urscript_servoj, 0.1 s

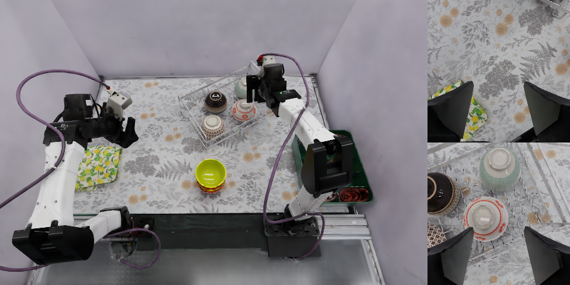R joints 13 99 80 -17 3 4, 480 -201 194, 81 13 -57, 15 -99 -2, 69. L joints 5 66 70 -55 27 30, 279 269 235, 60 -40 -70, -56 -83 0, 70. Camera -127 -29 888, 48 1 -88, -1 -100 -1
servoj([0.2225, 1.7202, 1.3983, -0.2882, 0.0443, 0.0640]) # right
rq_move(51) # right
servoj([0.0928, 1.1540, 1.2177, -0.9653, 0.4780, 0.5231]) # left
rq_move(49) # left

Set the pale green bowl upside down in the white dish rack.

servoj([0.2241, 1.6556, 1.3755, -0.3155, 0.0288, 0.0312]) # right
rq_move(47) # right
rq_move(47) # left
